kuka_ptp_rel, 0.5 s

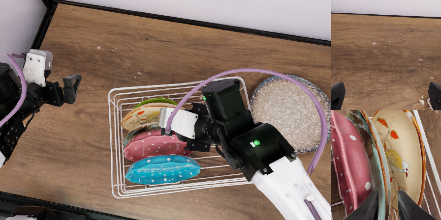R joints 37 95 80 -41 -22 -52, 304 -2 192, 20 60 -77, 97 0 26, 20. L joints 9 73 47 -9 16 3, 383 321 188, 82 -14 -55, -9 -99 11, 88. Camera 151 1 758, 31 6 -95, 18 -98 0

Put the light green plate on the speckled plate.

R: PTP_REL {A1 -0.09, A2 -0.18, A3 -0.28, A4 0.31, A5 -0.18, A6 -0.20}
R: GRIP(19.2)
